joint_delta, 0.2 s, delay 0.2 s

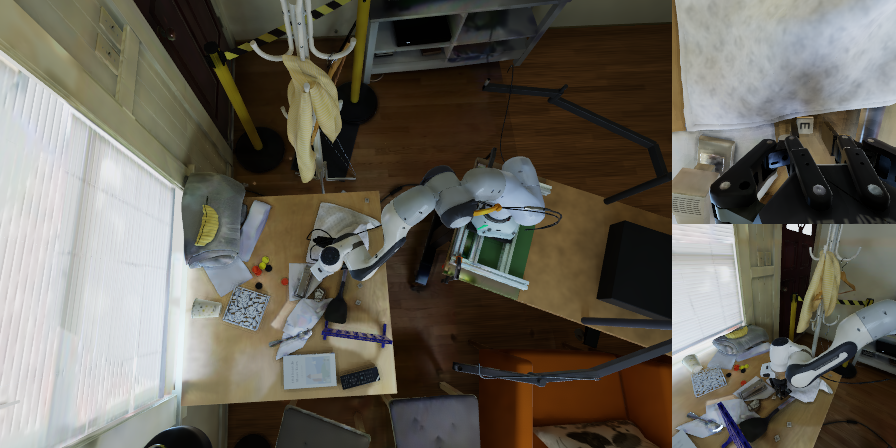R joints 26 58 16 -77 -19 131 -55, 565 451 13, -2 -1 -100, -97 -23 3, 32. Camera 494 621 1552, 8 -23 -97, -94 -34 0

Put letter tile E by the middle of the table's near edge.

R505504492500498519503468
